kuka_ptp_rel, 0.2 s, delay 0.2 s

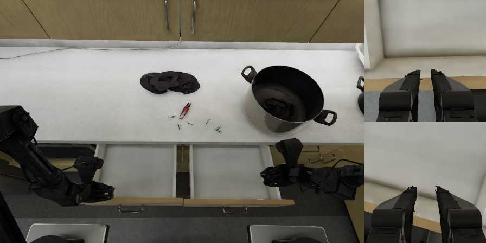R joints -21 21 60 -85 -20 51, 245 -324 73, 28 22 -93, 23 -96 -16, 21. L joints 0 37 69 0 -33 4, 188 298 17, 24 0 -97, -2 -100 -1, 11. Camera 97 -4 766, 46 -1 -89, 1 -100 1

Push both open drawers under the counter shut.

R: PTP_REL {A1 0.30, A2 3.30, A3 1.57, A4 11.61, A5 -1.53, A6 -10.02}
R: GRIP(10.7)
L: PTP_REL {A1 0.19, A2 2.32, A3 -0.62, A4 -0.05, A5 1.73, A6 0.16}
L: GRIP(10.0)
